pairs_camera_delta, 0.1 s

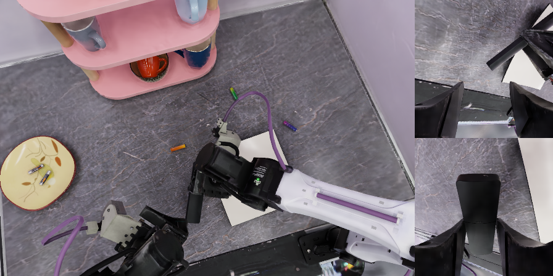R -21 121 664, -48 4 88, 86 21 46, 38. L -77 208 583, 7 -23 97, 58 -78 -23, 59. Camera 746, 1 -28 -96

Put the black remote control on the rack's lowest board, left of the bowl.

R: position x=-12 y=-34 z=-30 rotation rx=+3.1 ry=-15.8 rz=+9.1 grip=-38 | L: position x=+8 y=-14 z=-6 rotation rx=+0.8 ry=+15.3 rz=-2.9 grip=+1
